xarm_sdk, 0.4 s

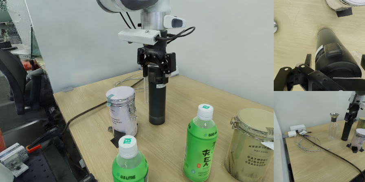R 523 -46 177, 0 1 -100, 0 100 1, 88. Camera 123 -399 404, 59 67 -45, 73 -68 -5
arm.set_servo_cartesian([522.8, -46.5, 177.3, 179.7, -0.2, -179.9])
arm.set_gripper_position(848)

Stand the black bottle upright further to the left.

arm.set_servo_cartesian([522.0, -49.4, 185.8, 179.8, -0.1, -179.9])
arm.set_gripper_position(850)
